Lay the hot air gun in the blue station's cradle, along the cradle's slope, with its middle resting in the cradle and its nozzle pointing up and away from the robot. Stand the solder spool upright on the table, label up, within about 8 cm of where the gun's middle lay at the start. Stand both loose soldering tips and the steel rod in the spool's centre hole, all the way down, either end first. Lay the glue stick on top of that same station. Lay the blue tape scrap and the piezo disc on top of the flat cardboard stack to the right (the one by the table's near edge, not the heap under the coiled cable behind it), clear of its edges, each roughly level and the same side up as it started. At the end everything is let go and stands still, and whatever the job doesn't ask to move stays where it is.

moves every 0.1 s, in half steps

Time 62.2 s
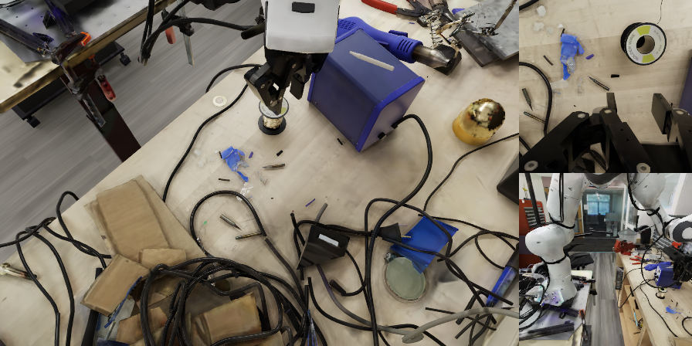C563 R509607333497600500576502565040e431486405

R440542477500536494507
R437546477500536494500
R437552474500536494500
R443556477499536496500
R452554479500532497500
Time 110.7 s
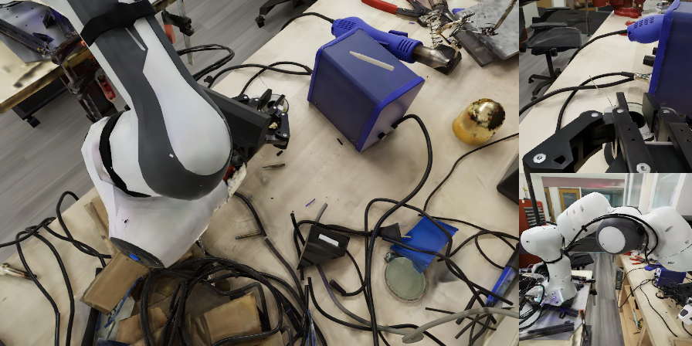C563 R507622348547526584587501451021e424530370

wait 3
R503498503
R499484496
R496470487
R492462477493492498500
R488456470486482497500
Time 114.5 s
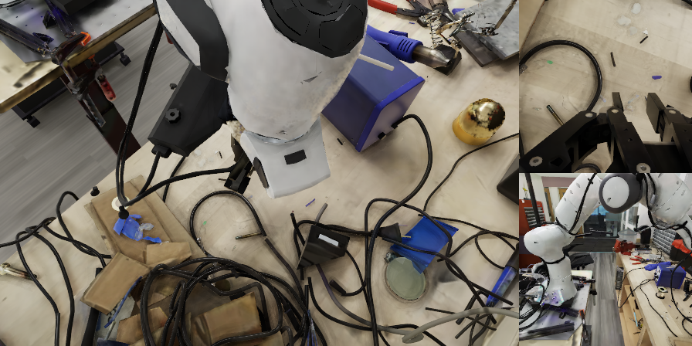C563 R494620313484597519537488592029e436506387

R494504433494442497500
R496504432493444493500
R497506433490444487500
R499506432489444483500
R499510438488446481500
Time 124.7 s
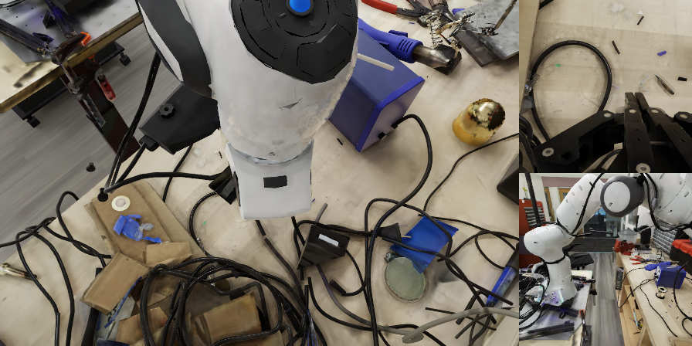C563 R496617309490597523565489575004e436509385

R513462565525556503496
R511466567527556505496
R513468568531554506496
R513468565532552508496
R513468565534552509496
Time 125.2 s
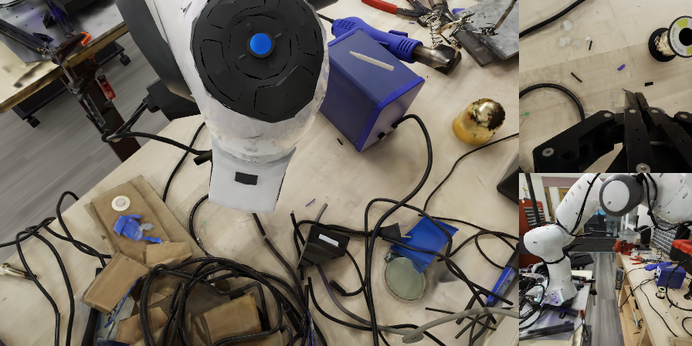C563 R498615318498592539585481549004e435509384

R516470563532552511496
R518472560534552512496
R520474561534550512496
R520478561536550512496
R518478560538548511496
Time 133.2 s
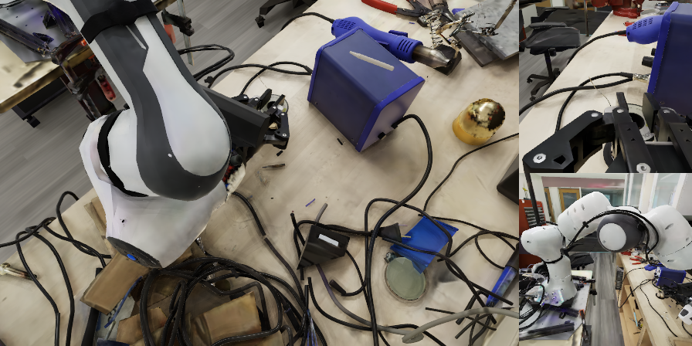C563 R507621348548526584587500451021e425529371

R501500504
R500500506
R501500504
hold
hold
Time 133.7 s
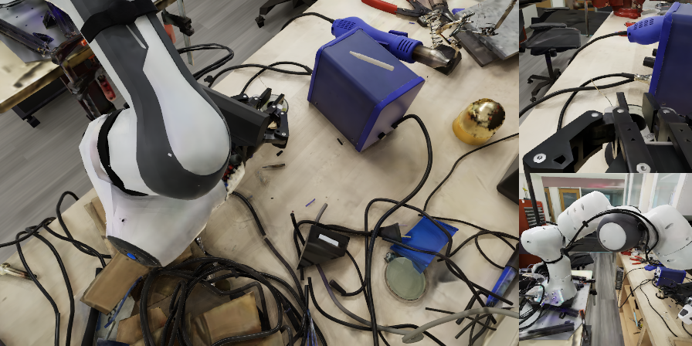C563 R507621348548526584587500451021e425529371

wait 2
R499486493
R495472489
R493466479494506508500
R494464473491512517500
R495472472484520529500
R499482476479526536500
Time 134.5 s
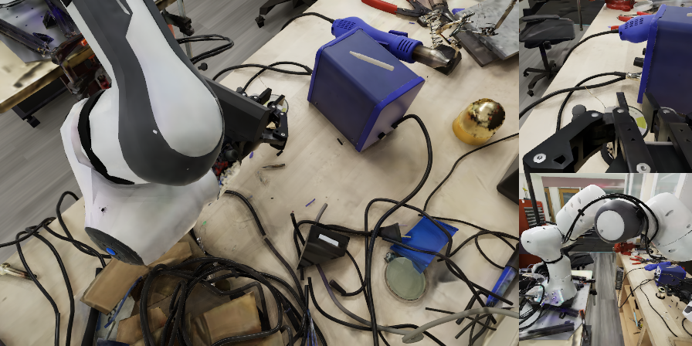C563 R506617343550534580584503446021e425521373

R500490483475528540500
R503494489475530543500
R503498489473532545500
R503498489473532545500
R502500484475532543500
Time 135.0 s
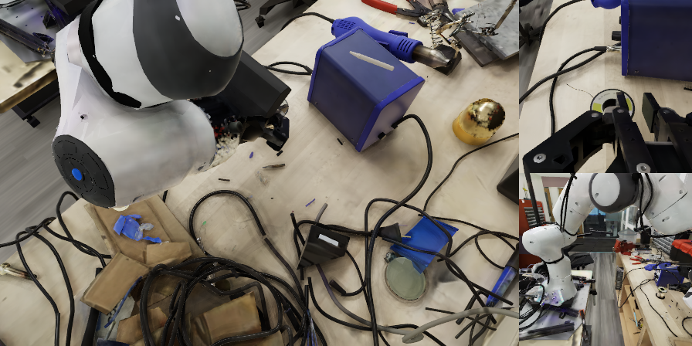C563 R507616339551558564573511432021e427506382

R500502483475532543500
R498506480475532543508
R499508479475532543508
R499510476475532543506
R501510475475532543500
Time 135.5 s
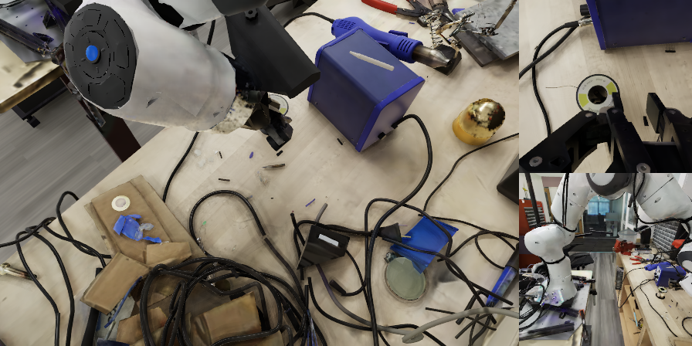C563 R508617334541581541553515417029e432495394

R503512472474532542500
R505512470474532542500
R505516470474532542500
R505520470474532542500
R505526470475532540500
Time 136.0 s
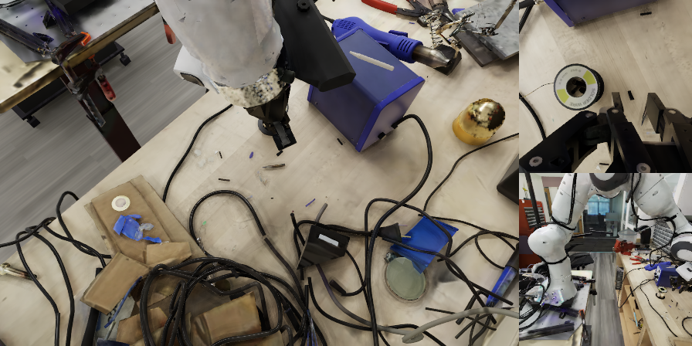C563 R508619330525594521535512407029e438493401

R506532469474532539500
R506542469478528532500
R508552470482522525500
R508556470488516520500
R508552470490512515500
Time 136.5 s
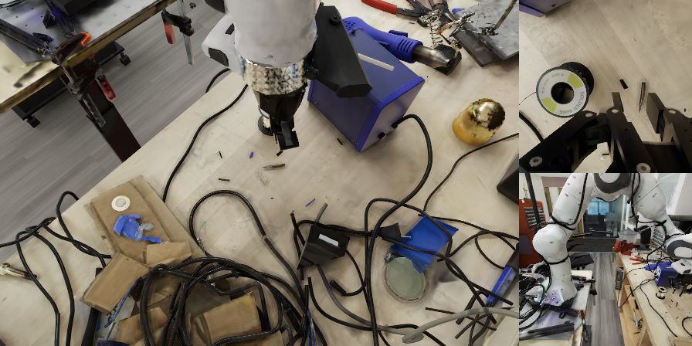C563 R508624328508599507520505402029e445494406

R511544468491510511500
R516538468493508510500
R519534471493508510500
R520532472493506510500
R520534475493506510500
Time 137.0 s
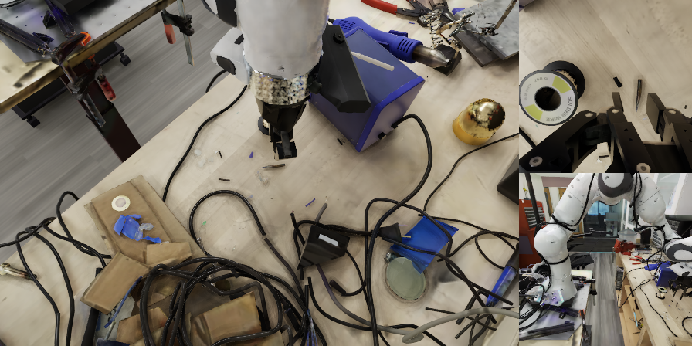C563 R507629326502600503515503401029e448498406

R519530476494506506500
R517524478496504504500
R517518478
R516514479
R517514481
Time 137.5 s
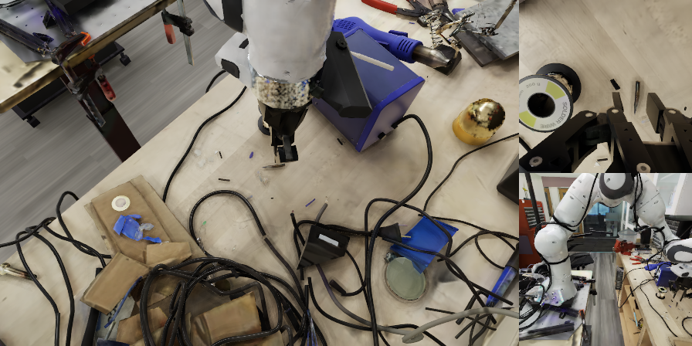C563 R507630325501600502514502401029e450500406

R517514483
R516514485
R512510489
R507506493
hold
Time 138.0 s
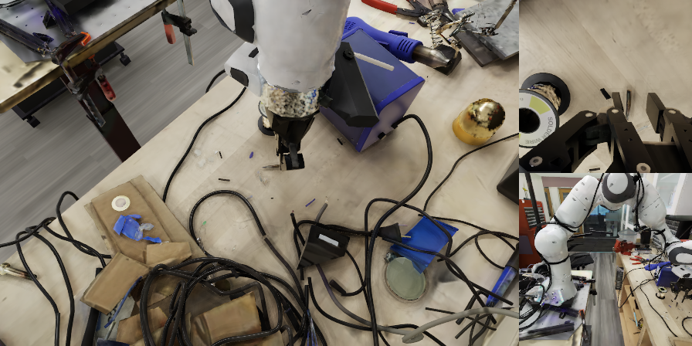C563 R509633323500600500513500401029e452503405

R499496501
R496492504
R497494506
R497494506
R497496506
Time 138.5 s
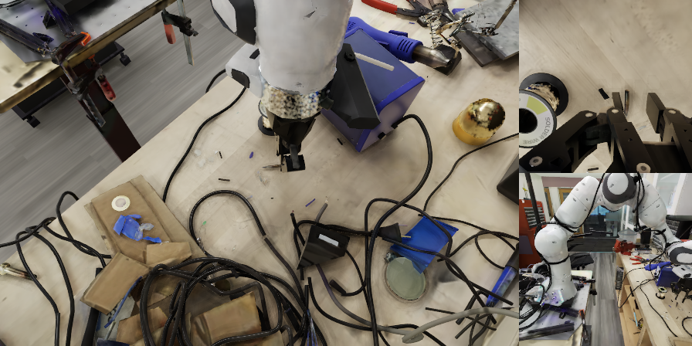C563 R509633322500600500513500401029e452503405

R497496506
R498494504
R498494504
R498494504
R498496504
R497498506
R496500504
R496502504
R496502504
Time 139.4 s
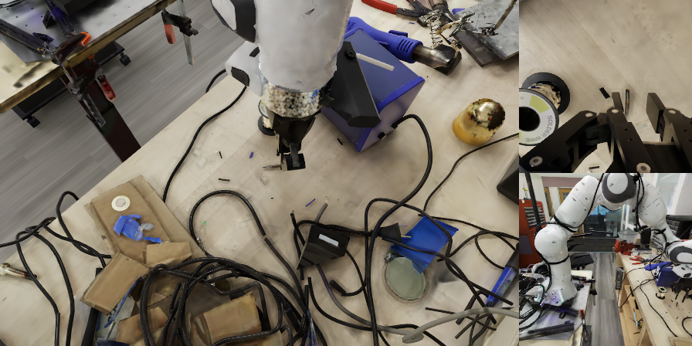C563 R509632323500600501513501401029e452503405

R497500503
hold
hold
hold
hold
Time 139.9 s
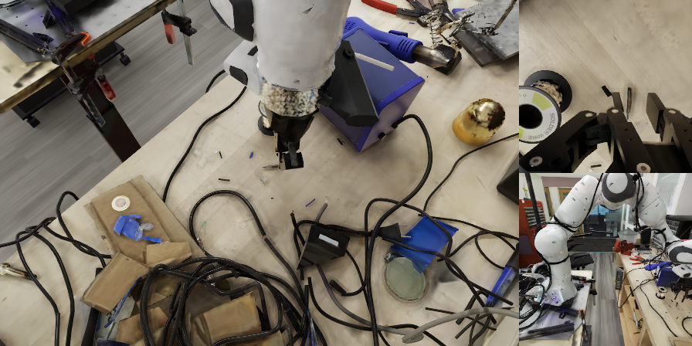C563 R509632323500600501513501401029e452502405

hold
hold
R503514500500494500487
R506522500499490499487
R504528499499486499490
R503526494497488500500
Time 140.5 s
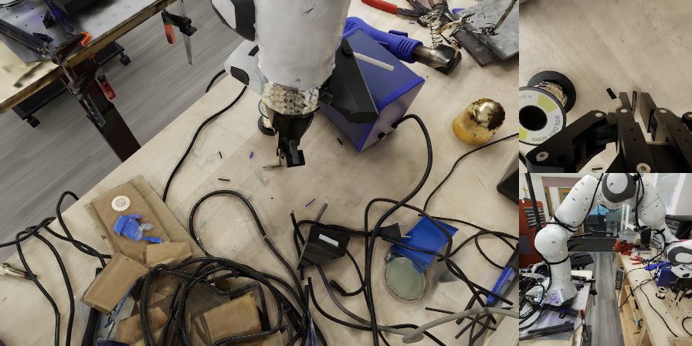C563 R509633324500600501516501401016e452502405

R502528490497492500500
R503530486
R503532486
R505532485
R505528485
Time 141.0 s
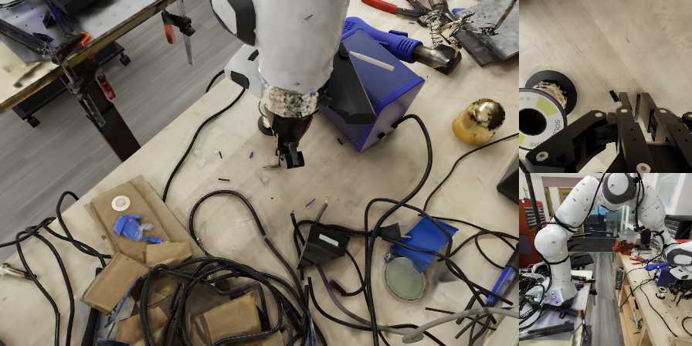C563 R509636325499600501519501402016e452503405

R505524485
R507522485
R507520485
R507520485
R506520483
R506518483
R506518483
R507518485
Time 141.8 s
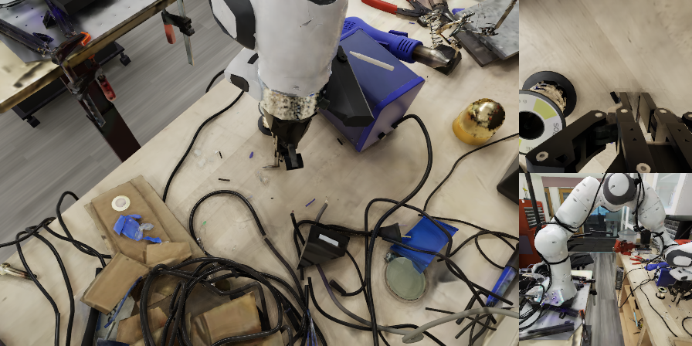C563 R509637325499600501519501402016e453504405

R507516485
R507516485
R507512487
R507512490
R509506495
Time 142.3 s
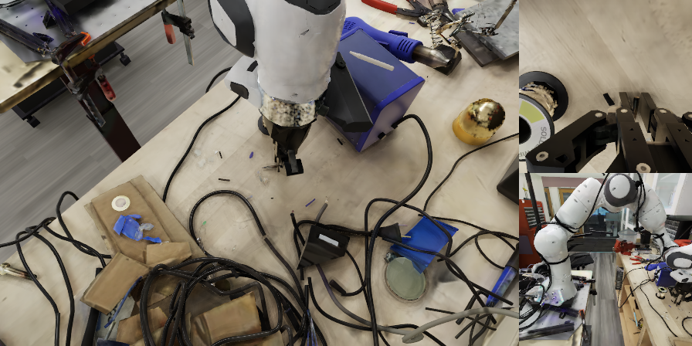C563 R509639323499600500520500402016e453506404

R500500500
hold
R499498501
hold
R499498501500500500483
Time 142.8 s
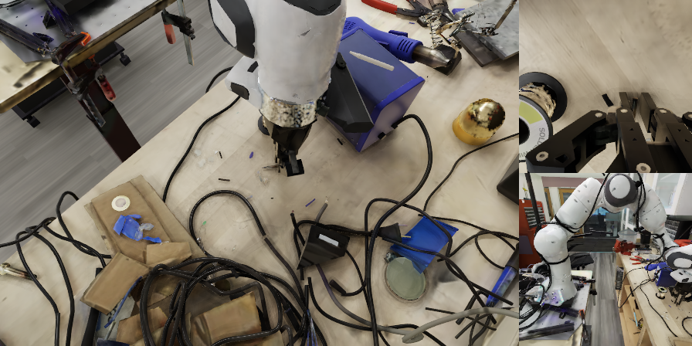C563 R509639323500600500520500402015e453506404

R499498501500500500483
R497498503500500500486
R498498504500500500495
R498498504500500500495
R498498504500500500495
R498498504
R498498504
R498498504
R498498504
R498476504
R498454504
R498428507504498493495
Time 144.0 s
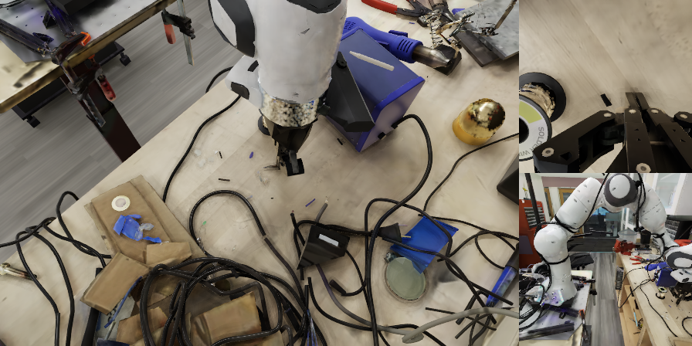C563 R510637322500600499520499402004e452505404

R497406514509496486495
R491406522516490474495
R488412531522488462495
R484424538527486455495
R483430541528484454495
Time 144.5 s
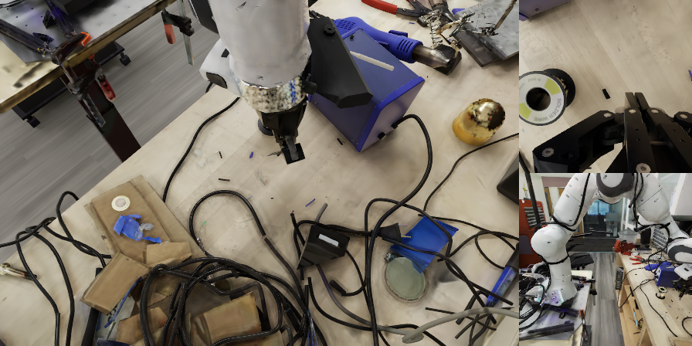C563 R511625323519598508527503404004e443496402

R486436546527484453495
R492440549528482451495
R495446552527482450495
R495452552525482451495
R496458551525482451495
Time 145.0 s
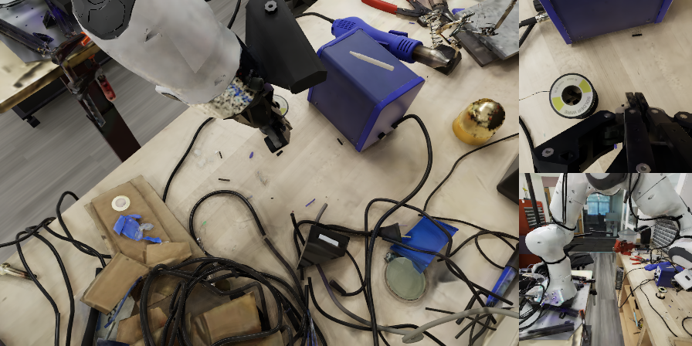C563 R509618330546585526538507408004e432492397

R496462551525484451495
R497466552525484451495
R496470551525484451495
R497474549527484450495
R500480547527484450495
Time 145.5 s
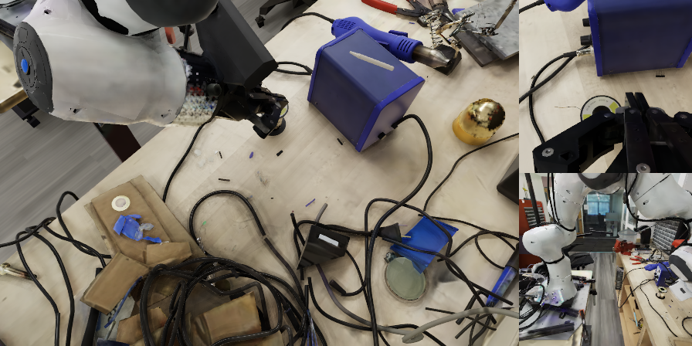C563 R508613339565563543550506414004e424492392

R500486544527484450495
R502488537524484452495
R505490523519488462495
R510494513516492471495
R511496509513494476495
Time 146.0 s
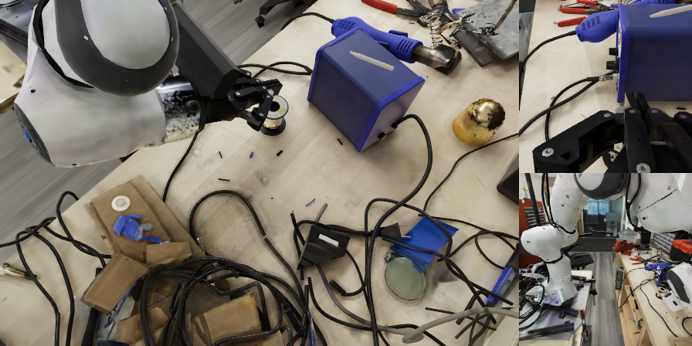C563 R507612346574541554558503419004e420498385

R511498509513494479495
R508500509513494479495
R507502507513494479495
R506502503513494482496
R506500497510496488495
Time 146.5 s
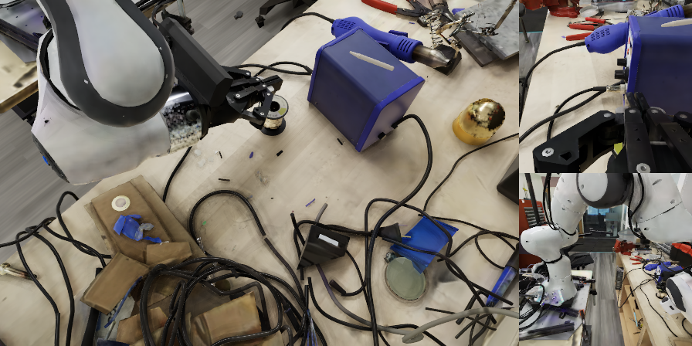C563 R507613349575531558561500421004e419502381

R506496494509498492495
R506492492506500494495
R506490492506500494496
R504488493506500497496
R504490493506500497495
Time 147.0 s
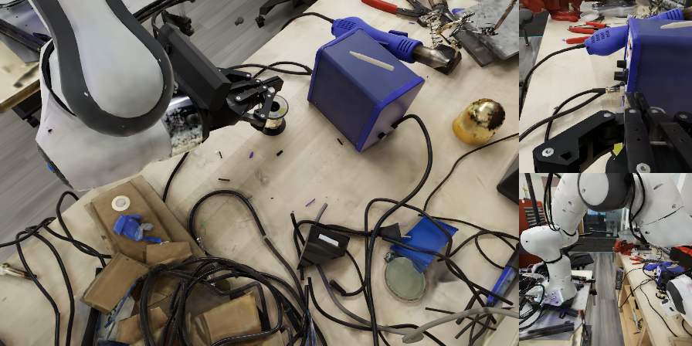C563 R508614349576528559562499421004e419504379

R503494494
R502498496
hold
hold
hold
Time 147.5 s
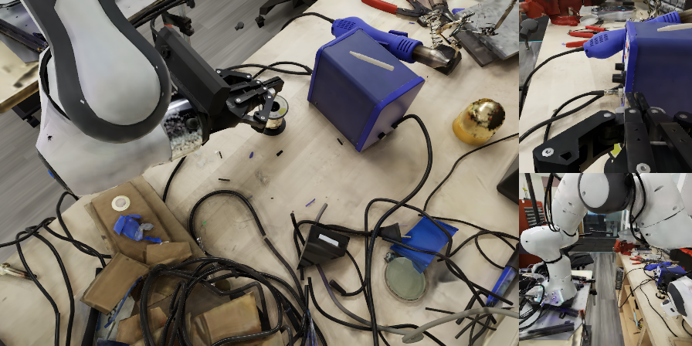C563 R508613348576526560562500421004e419505379

hold
hold
R500504500
R500510500
R500516500
R500520500
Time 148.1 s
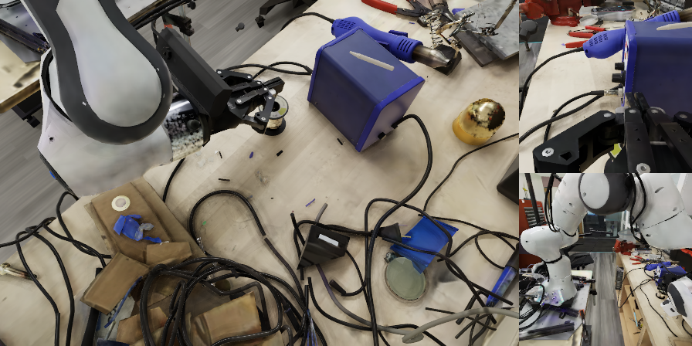C563 R508614348576526560562501421004e419506378

R499524499
R500524497
R499526496
R499526496
R497526497
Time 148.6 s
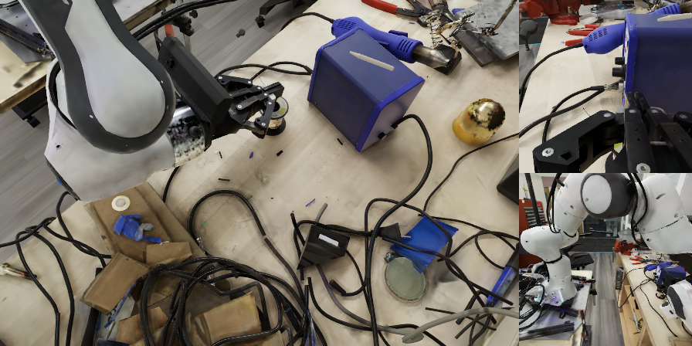C563 R508617348576525560561502421004e420508377

R496528496
R496528496
R494528494
R494524497
R494520497
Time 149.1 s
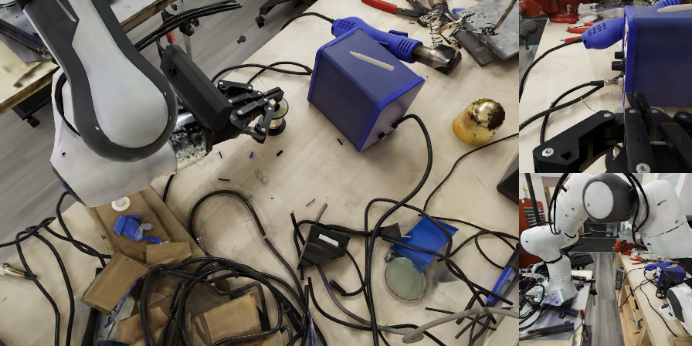C563 R508620348576524560561503421004e420511376

R494516497494498500496
R494512497494498500496
R494510497494498500496
R493510498494498500496
R494510500494498500496
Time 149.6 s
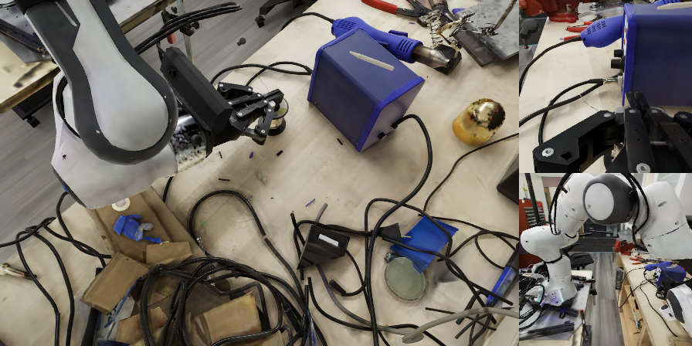C563 R508620347576524560561502421004e420511375

R494508500
R496508501
R499506501
R499504501
R500502503
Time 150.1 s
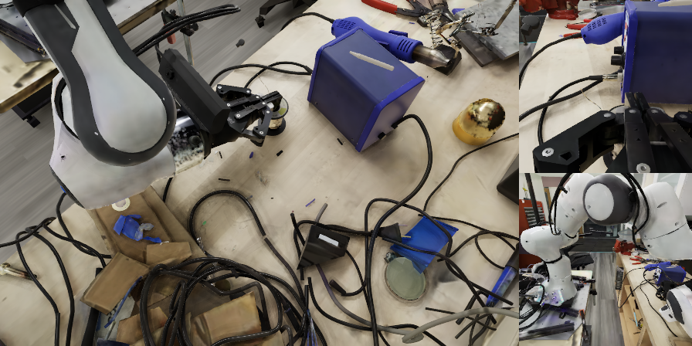C563 R508621347576525560561501421004e420512375

R500502503
hold
hold
hold
hold
